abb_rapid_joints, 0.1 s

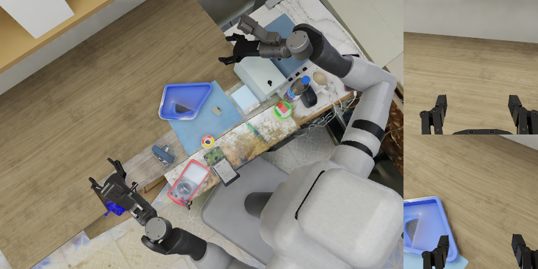R joints -6 62 18 -121 75 58 -10, 471 -334 225, 80 21 -57, 25 -97 0, 72. L joints -11 9 -2 -117 -7 51 -8, 574 223 238, 96 -14 -24, -15 -99 -3, 72. Camera 288 112 1173, 9 -16 -98, -84 -54 1
T_ROB_R: MoveAbsJ [-5.9,61.5,18.4,-121.5,75.3,57.8,-9.5], vmax, fine, tool0;
T_ROB_R: g_MoveTo 72.4;
T_ROB_L: MoveAbsJ [-11.1,9.2,-2.2,-116.8,-6.7,50.8,-8.4], vmax, fine, tool0;
T_ROB_L: g_MoveTo 72.4;

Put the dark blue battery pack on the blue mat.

T_ROB_L: MoveAbsJ [-11.3,10.6,-1.3,-116.3,-6.3,50.2,-9.4], vmax, fine, tool0;
T_ROB_L: g_MoveTo 46.1;
